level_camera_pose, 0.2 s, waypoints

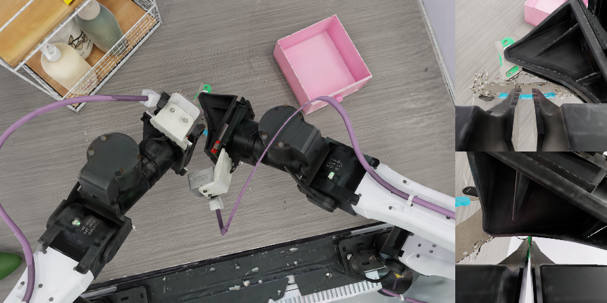R -42 538 183, -86 34 38, -27 -94 23, 4. L -57 555 149, 57 38 73, 79 0 -62, 11. Camera 764, 0 98 18, 100 0 0
R490635296414534538473406523004 L486639287557538573579500438011

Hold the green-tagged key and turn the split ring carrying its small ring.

R490635296414534538473406522000 L483638288549539578585500447011
